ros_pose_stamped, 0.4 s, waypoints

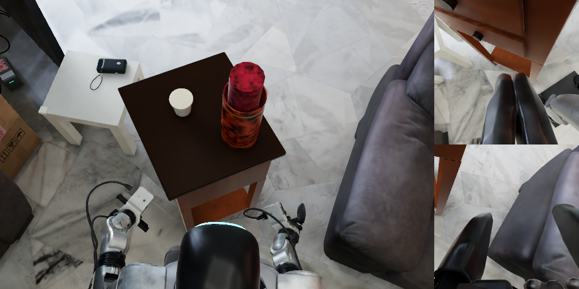R 255 -208 647, 80 -28 -54, 18 -73 65, 55. L 247 229 687, 62 -24 -75, -55 -81 -20, 0. Camera -31 7 1780, 40 2 -92, 5 -100 0
right_pose: {position: {x: 0.2551, y: -0.2083, z: 0.6473}, orientation: {x: 0.843, y: 0.239, z: 0.395, w: 0.275}}
right_gripper: {position: 0.0553}
left_pose: {position: {x: 0.2468, y: 0.2286, z: 0.6875}, orientation: {x: 0.883, y: -0.307, z: 0.355, w: 0.011}}
left_gripper: {position: 0.0000}

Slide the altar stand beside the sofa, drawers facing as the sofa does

right_pose: {position: {x: 0.2676, y: -0.1965, z: 0.6642}, orientation: {x: 0.799, y: 0.297, z: 0.420, w: 0.313}}
right_gripper: {position: 0.0542}
left_pose: {position: {x: 0.2694, y: 0.2254, z: 0.7192}, orientation: {x: 0.843, y: -0.367, z: 0.392, w: 0.029}}
